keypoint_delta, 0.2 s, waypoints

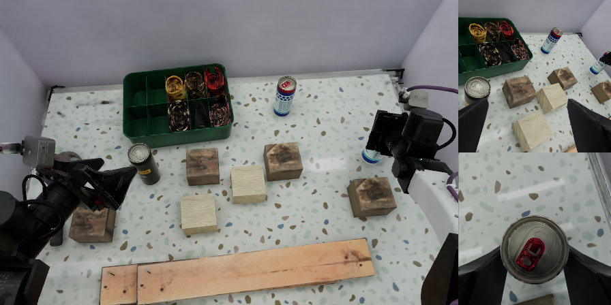R 391 751 449, 15 56 82, 98 1 -18, 53. L -218 555 270, 44 12 89, 84 -39 -36, 85. Camera 872, -1 88 47, 100 1 0

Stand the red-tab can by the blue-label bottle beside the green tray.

R499455495521487505485486512 L500500500
